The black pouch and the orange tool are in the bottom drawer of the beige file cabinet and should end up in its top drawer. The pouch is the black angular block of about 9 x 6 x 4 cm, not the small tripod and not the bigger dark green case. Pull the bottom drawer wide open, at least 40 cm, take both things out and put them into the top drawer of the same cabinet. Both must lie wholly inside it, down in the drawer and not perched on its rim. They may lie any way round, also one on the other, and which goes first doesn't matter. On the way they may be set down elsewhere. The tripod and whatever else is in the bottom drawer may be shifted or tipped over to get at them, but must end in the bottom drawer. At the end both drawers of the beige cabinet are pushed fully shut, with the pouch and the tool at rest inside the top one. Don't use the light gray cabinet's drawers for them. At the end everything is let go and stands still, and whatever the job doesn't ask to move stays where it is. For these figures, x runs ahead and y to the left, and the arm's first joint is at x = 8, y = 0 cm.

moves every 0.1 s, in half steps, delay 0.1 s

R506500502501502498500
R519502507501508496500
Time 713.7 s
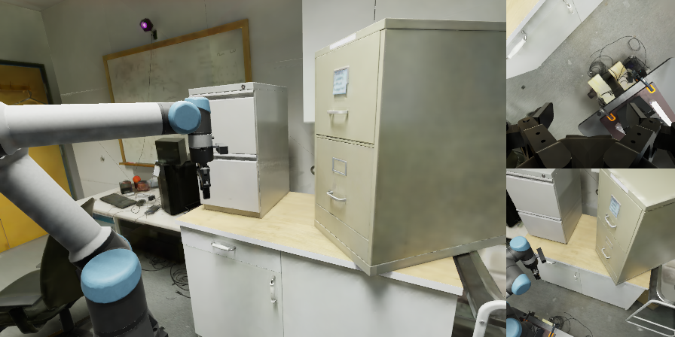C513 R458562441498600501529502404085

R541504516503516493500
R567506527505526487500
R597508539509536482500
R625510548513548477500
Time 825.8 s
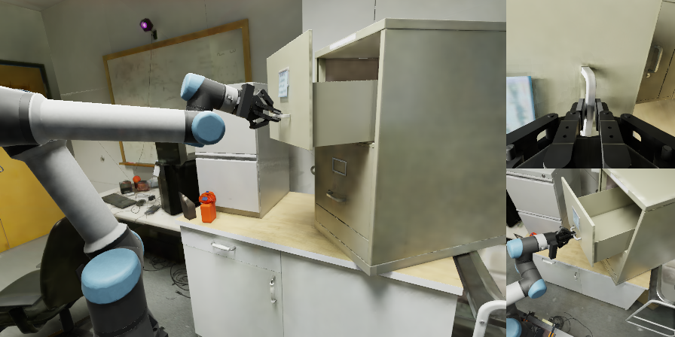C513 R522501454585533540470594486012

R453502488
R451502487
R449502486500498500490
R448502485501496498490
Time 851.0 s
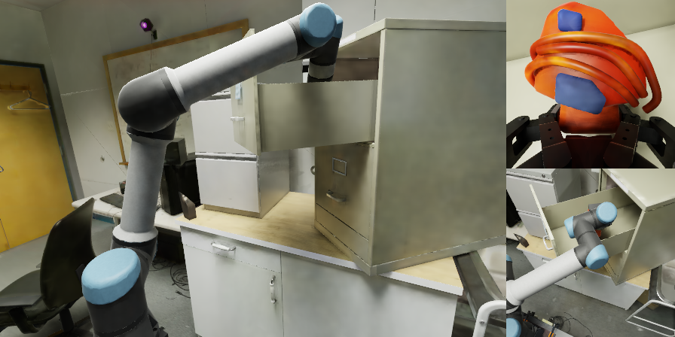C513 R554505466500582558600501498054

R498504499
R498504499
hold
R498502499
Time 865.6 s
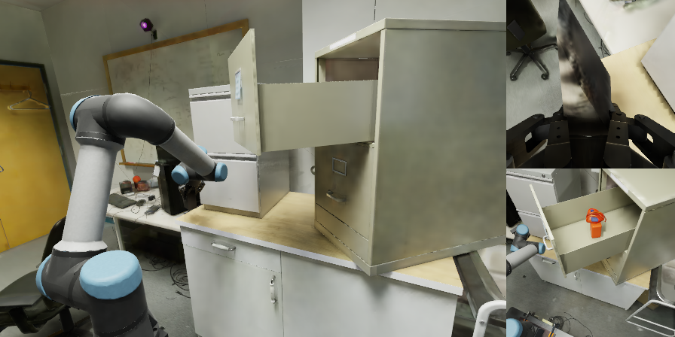C513 R415597542466584542580503560034

R543418388499516504490
R544416384499516504490
R546414380499518504490
R552406370497518503490
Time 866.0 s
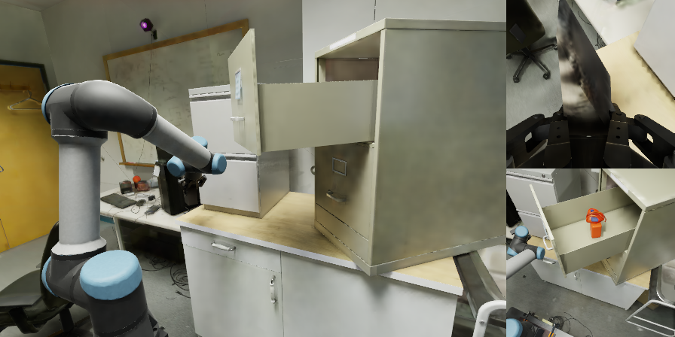C513 R421586527468584544584504554034

R557398359497520501490
R545422389497516501490
R544420384497516501490
R546418380499516502490
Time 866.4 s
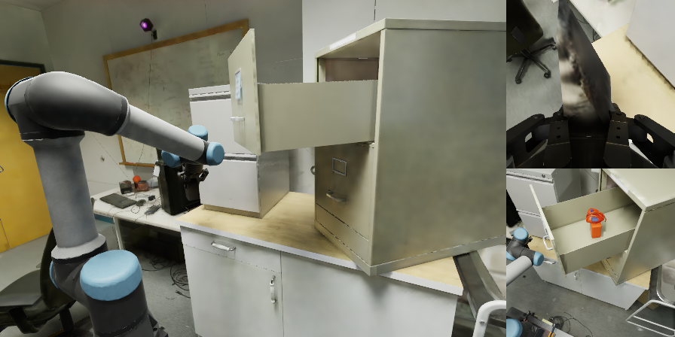C513 R427574512471584545588505547034

R553408368499516502490
R557400357499518502490
R545422389499514502490
R545420387499514502490
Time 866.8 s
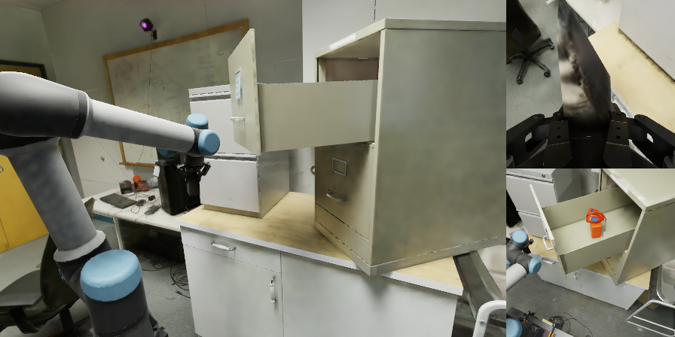C513 R434564497473584546591506541034

R547418383499512502490
R552408370499514502490
R558398360500514500490
R544418390500510500490
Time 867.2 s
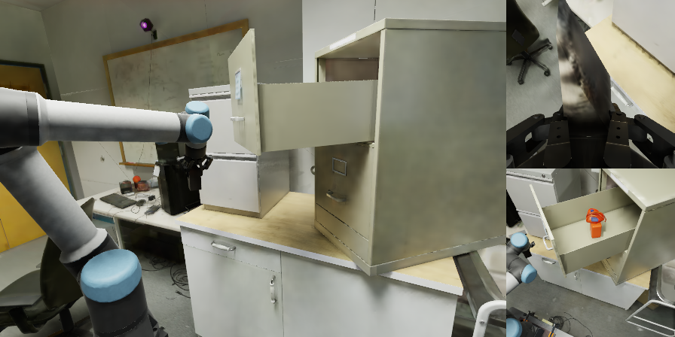C513 R440554483475585547593507536034

R546414389502510501490
R548412386503510499490
R555402373503512499490
R561394363503512499490
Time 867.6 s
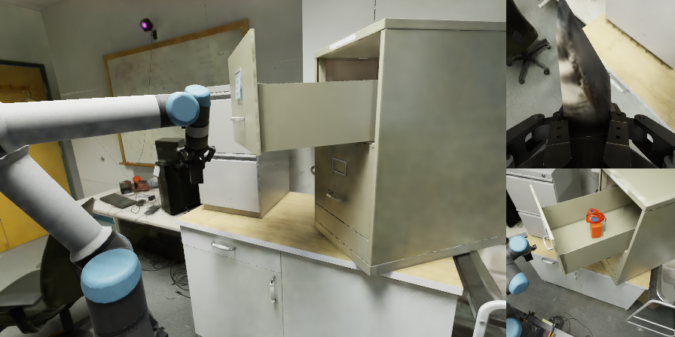C513 R446543468477584548594507532034

R547416394503510499490
R548414390503510499490
R550412386503510499490
R557402374505510498490
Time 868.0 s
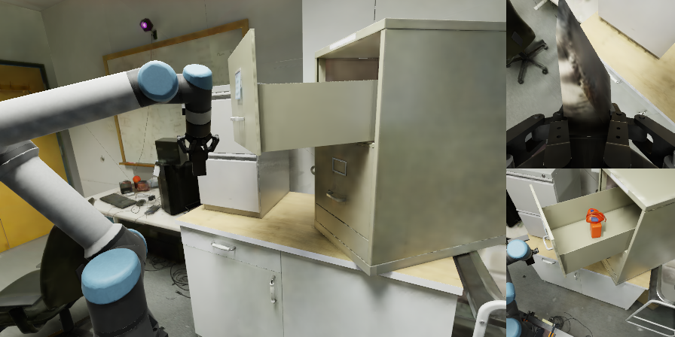C513 R452532454480584550596506528034

R563394364505510498490
R547418394505508498490
R550416391505508498490
R552414387505508498490
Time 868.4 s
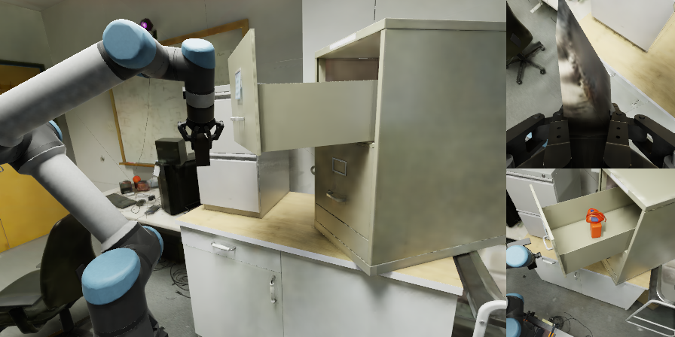C513 R459521439483583552597505524034

R561404374505510498490
R568396363507510499490
R554418392505508498490
R557416391507510499490
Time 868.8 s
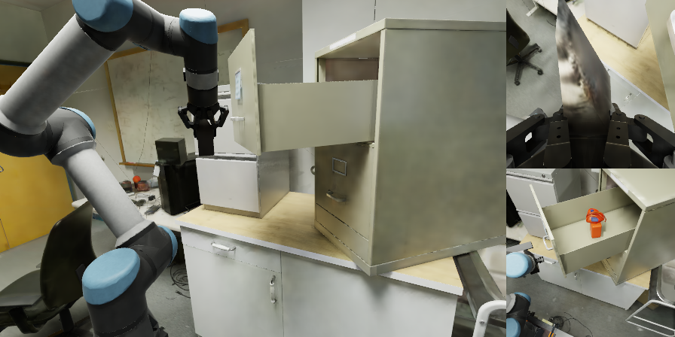C513 R466510425485582555598504521034

R561414386508510497490
R571406377510512497490
R581396369510512496490
R565420397508510497490
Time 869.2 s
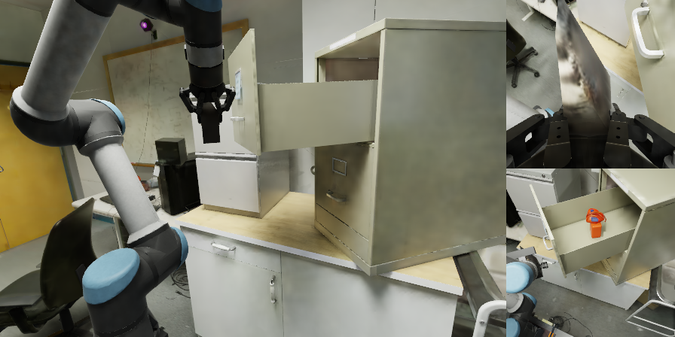C513 R473499411489581558599502517034

R571416397509512495490
R578414396509512493490
R594402393512516492490
R608394392513518488490
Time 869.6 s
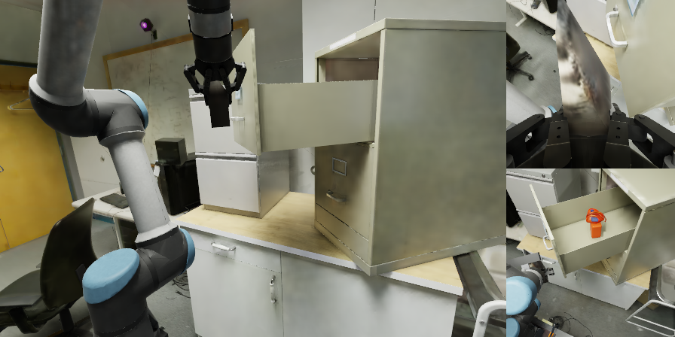C513 R482488399493579561599499512034

R587418416510514491490
R601416431513516488490
R614414442515518484490
R632404471517522479490
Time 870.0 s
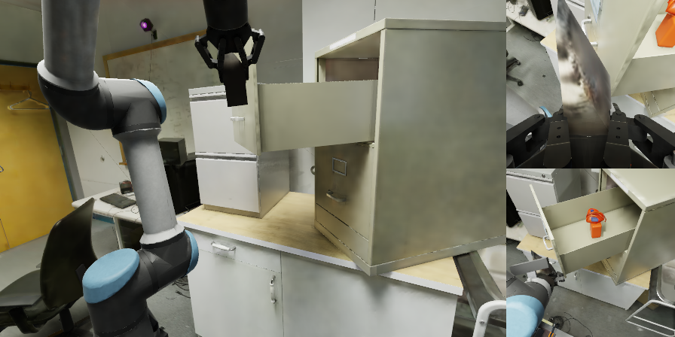C513 R494477388501576565600494506034

R647396494519524475490
R644392534518526471490
R610416538513520477490
R601416564512518477490
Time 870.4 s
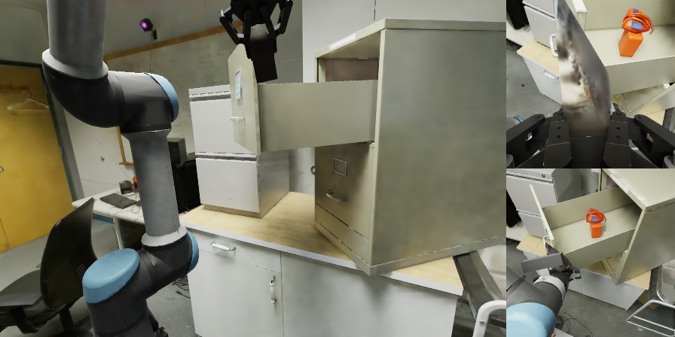C513 R510465387514571569599485495034

R585412590510516476490
R577404615510516474490
R562396637509514473490
R542416611506510479490
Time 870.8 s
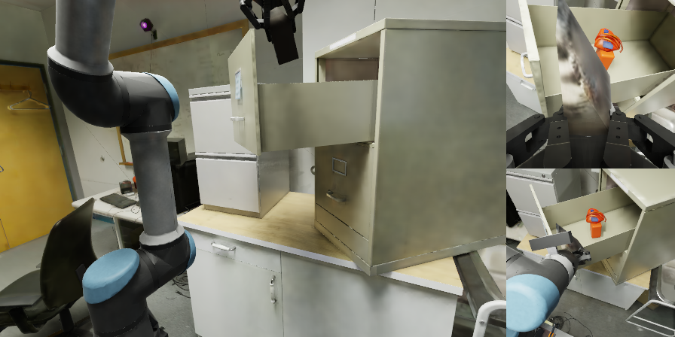C513 R521455396526566571596475487034

R532414620506510481490
R519412626503508482490
R513404639503508482490
R506404640503506482490
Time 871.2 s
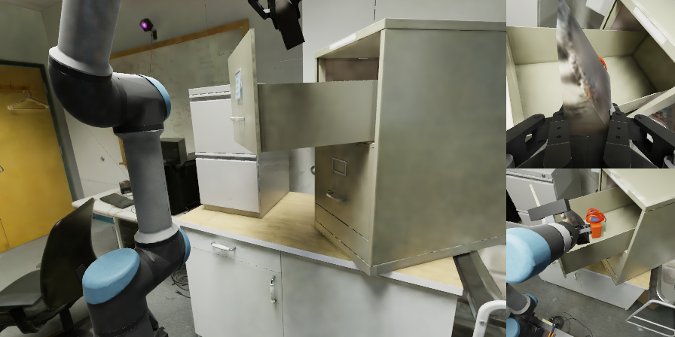C513 R525444411535562570593467482034

R500408634502506484490
R497430600501504487490
R495452567501502492490
R498474538
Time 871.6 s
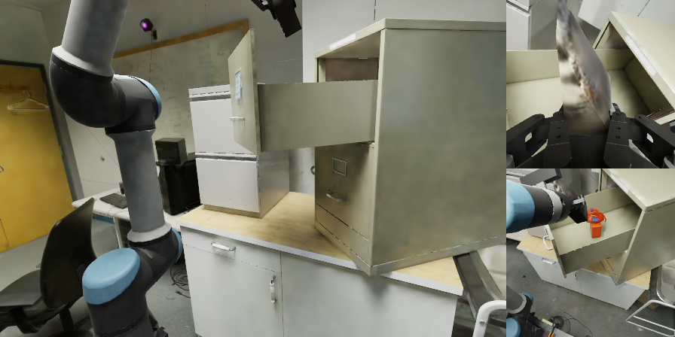C513 R525434426541559570590461480034

R501488520
R503494510
R503498503
hold
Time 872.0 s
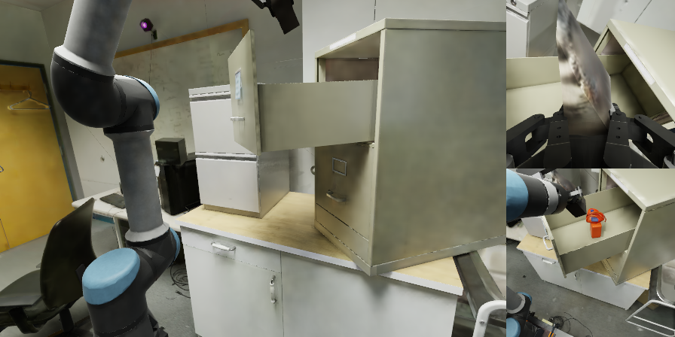C513 R525431429542558570589460480034

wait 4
R504512501497498501490
R513546510491488505490
R526598521480474512490
R535658538470456520490
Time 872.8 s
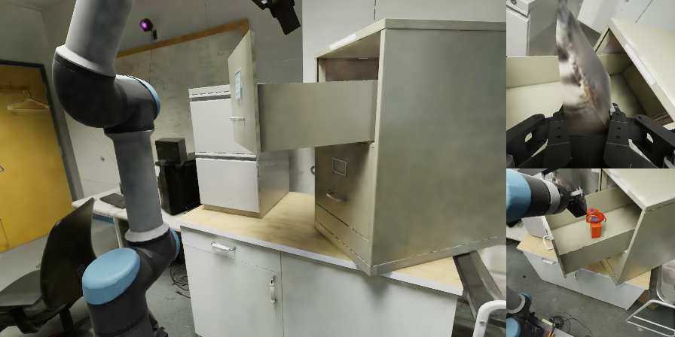C513 R526433430541559570590460482034

R533714556459436527490
R520758573452416533490
R510712562462430526490
R489726571461418527490
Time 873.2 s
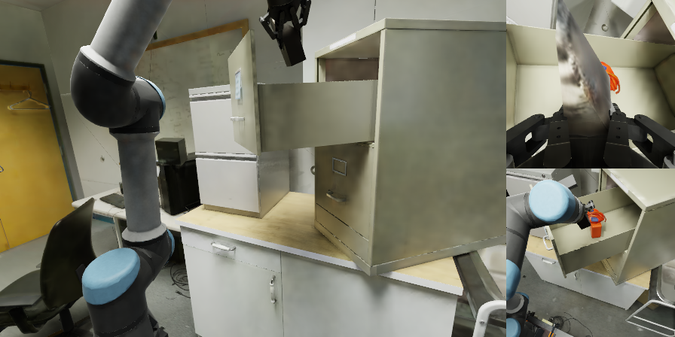C513 R530455435518572566594468508034

R468730574464410531490
R450738577463400533490
R453688559472418527490
R444672553476420527490
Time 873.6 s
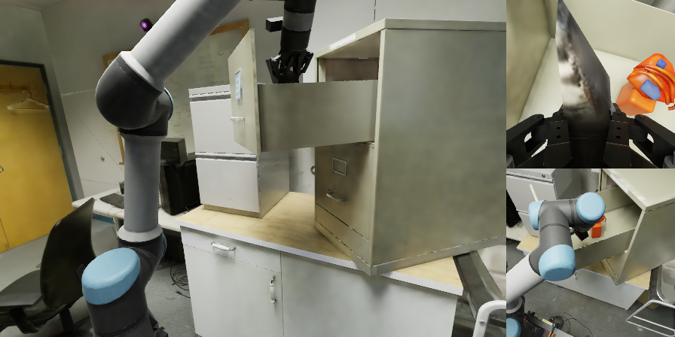C513 R528482444487583555587483546035

R444644542481428525490
R452614535485442522490
R463580522491458518490
R477548514494474510490
